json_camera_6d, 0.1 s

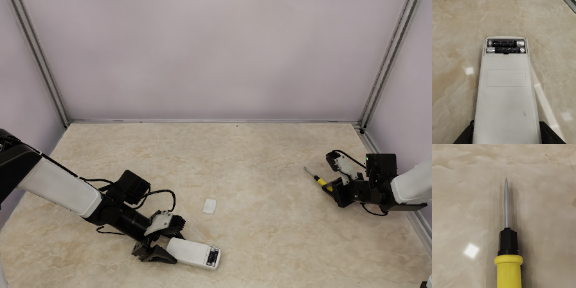R 335 128 865, -39 4 92, 87 -33 38, 16. L -99 258 712, 78 58 25, -22 63 -75, 54. Camera 670, 0 -76 -65
{"right": {"position": [0.335, 0.128, 0.865], "rotation": [-0.317, -0.944, -0.093, 0.866, -0.328, 0.378], "gripper": 0.016}, "left": {"position": [-0.099, 0.258, 0.712], "rotation": [0.588, -0.527, -0.613, -0.220, 0.625, -0.749], "gripper": 0.054}}

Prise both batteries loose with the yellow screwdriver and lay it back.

{"right": {"position": [0.334, 0.131, 0.862], "rotation": [-0.322, -0.943, -0.084, 0.864, -0.329, 0.382], "gripper": 0.000}, "left": {"position": [-0.099, 0.255, 0.715], "rotation": [0.603, -0.523, -0.602, -0.205, 0.628, -0.751], "gripper": 0.014}}
